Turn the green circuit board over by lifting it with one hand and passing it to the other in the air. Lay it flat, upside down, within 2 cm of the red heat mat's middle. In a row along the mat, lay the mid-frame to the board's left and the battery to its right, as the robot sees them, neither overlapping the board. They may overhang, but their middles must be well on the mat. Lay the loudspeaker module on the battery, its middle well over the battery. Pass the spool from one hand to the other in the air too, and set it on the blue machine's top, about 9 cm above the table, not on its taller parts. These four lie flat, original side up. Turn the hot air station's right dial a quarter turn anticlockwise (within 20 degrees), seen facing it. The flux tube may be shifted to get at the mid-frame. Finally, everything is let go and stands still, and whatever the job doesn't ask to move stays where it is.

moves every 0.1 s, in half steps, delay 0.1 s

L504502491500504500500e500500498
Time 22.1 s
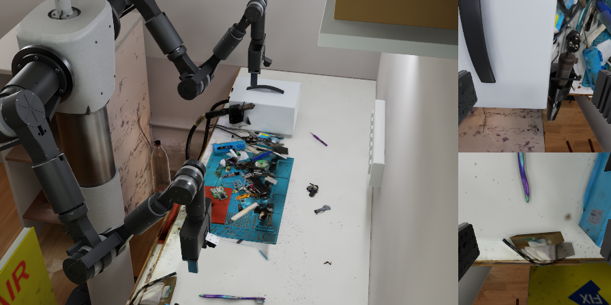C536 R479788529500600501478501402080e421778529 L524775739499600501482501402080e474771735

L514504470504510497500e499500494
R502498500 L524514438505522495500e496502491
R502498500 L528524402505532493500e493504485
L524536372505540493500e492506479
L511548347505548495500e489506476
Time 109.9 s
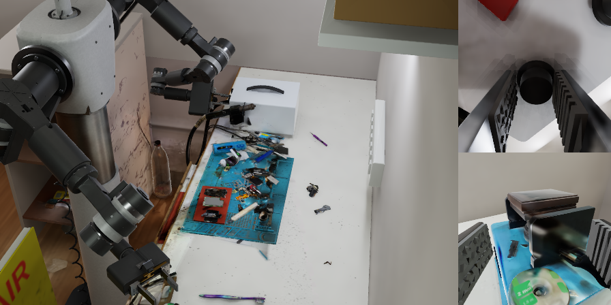C536 R461793502566506425425499433062e431731495 L501806753598500478514424563024e482755724

hold
hold
L500500502500500500515
L498500502500500500515
L498500502500500500506
hold
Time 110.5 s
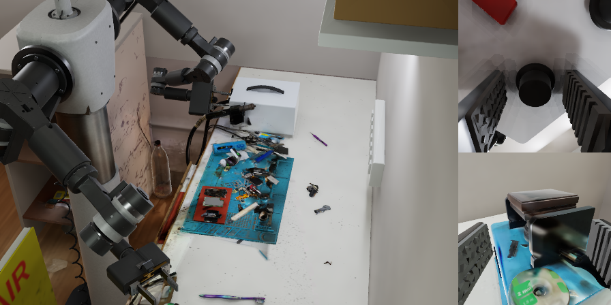C536 R461793502566506425425499433062e431731495 L501806754598500479514424563039e482756724

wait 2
L477500505e494516509
L435500512e481540528
L426504516e478546533
L462506512e487526517
L489504506
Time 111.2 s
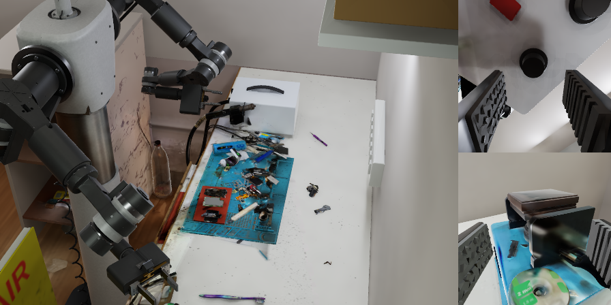C536 R461793502566506425425499433062e431731495 L491806756598499478513423563039e479761728

hold
hold
hold
hold
hold
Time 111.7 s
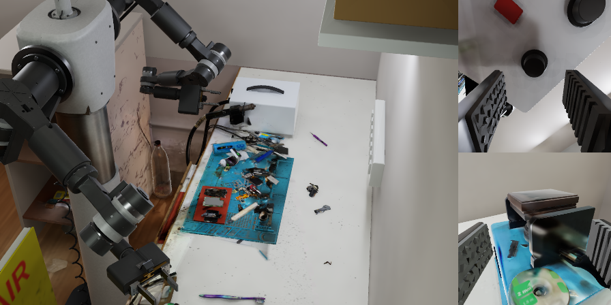C536 R461793502566506425425499433062e431731495 L490806756598500479514423563039e479762729

hold
hold
hold
hold
hold
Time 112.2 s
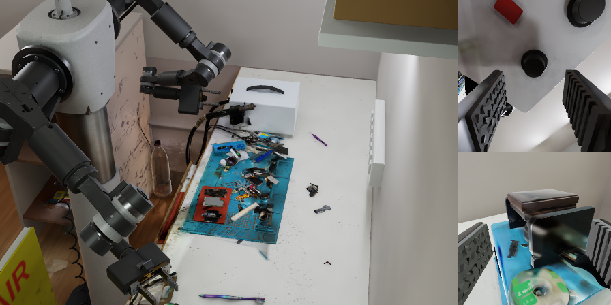C536 R461793502566506425425499433062e431731495 L490806756598500479514423563039e479762729

hold
hold
hold
hold
hold
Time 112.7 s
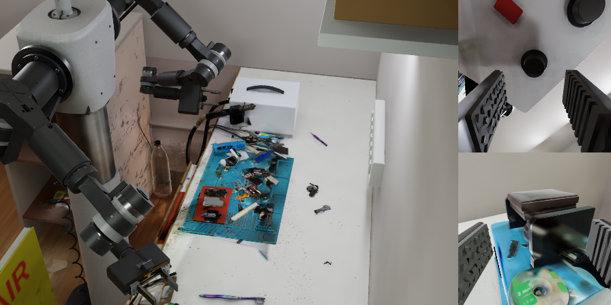C536 R461793502566506425425499433062e431731495 L490806756598500479514423563039e479762729

done
